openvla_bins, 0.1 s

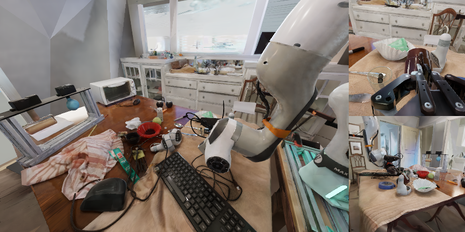R 243 65 678, 31 -26 91, 95 8 -30, 9. Camera 498, -2 -86 -51

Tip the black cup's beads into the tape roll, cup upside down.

127 132 126 117 127 132 0
